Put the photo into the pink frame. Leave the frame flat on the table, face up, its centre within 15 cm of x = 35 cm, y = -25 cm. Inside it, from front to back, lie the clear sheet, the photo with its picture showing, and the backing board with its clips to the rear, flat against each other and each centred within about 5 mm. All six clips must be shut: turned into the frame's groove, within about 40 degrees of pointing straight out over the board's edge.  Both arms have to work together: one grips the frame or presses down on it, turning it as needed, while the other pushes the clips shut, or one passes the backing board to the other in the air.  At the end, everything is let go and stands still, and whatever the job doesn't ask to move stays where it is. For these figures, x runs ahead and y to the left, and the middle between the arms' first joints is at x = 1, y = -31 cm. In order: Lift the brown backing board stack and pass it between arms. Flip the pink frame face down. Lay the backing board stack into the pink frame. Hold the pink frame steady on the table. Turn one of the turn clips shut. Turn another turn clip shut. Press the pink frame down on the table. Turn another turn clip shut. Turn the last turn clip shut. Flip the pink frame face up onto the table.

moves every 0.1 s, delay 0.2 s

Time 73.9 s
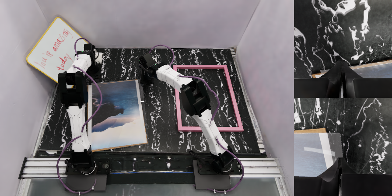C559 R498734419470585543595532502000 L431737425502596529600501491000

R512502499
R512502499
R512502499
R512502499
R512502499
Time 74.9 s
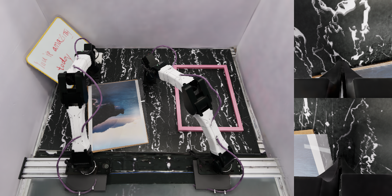C559 R502737420471586542595531502000 L431737425502596529600501491000

R496495498
R496495498
R497495499
R498495499
R499495500
R498495500
R498495501
R497495502
R497495502
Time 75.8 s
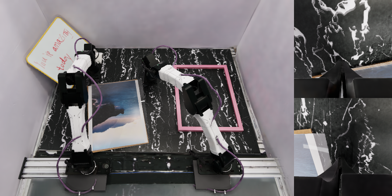C559 R502737419472586542595530502000 L431737425502596529600501491000

R497495502
R492496501 L500501498
R487497500 L501501496
R484497501 L498501495
R482497502 L495499497
R479497506502500503500 L493496499
R480501508502500503500 L492497500
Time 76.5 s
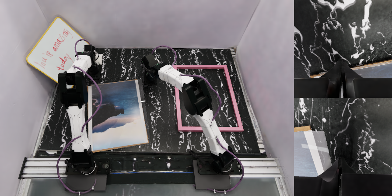C559 R501735418473587541596529502000 L431738423502596527600500491000

R482507508 L491497501
R483511506 L491497502
R483511505 L491497502503501500500
R482509505 L492496502503502500500
R481507506501501503500 L492496501503502500500
